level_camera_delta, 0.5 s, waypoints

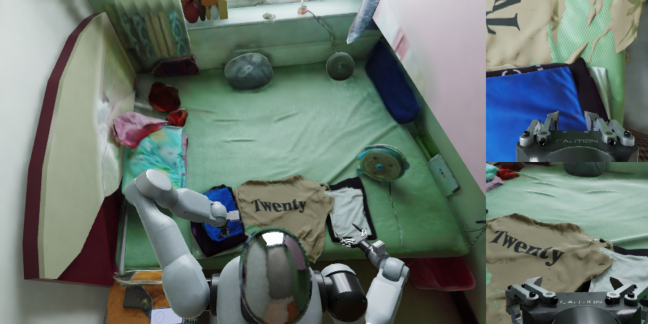R 478 1271 327, -34 58 74, 91 0 43, 101. L -110 1338 335, 9 100 0, 14 -1 -99, 40. Camera 1462, -2 87 49, 100 2 0

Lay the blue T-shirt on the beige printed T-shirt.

L500526505502498501498
